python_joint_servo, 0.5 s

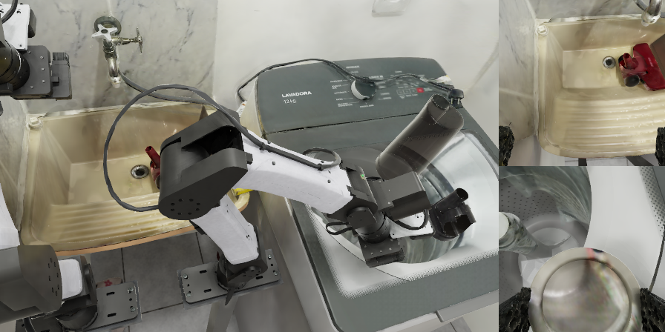R joints -100 64 39 -27 -3 3, -44 -442 315, -6 -61 -79, -98 19 -7, 71. L joints 3 67 94 -81 5 5, 249 144 530, 58 -5 -81, -8 -100 0, 94. Camera -249 1 921, 57 -29 -77, -29 -95 14
right.servo_j([-1.738, 1.114, 0.678, -0.472, -0.049, 0.056])
right.gripper.move(0.071)
left.servo_j([0.049, 1.164, 1.639, -1.420, 0.079, 0.091])
left.gripper.move(0.094)

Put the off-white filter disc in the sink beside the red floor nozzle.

right.servo_j([-1.473, 0.919, 0.713, -0.620, 0.091, 0.191])
right.gripper.move(0.031)
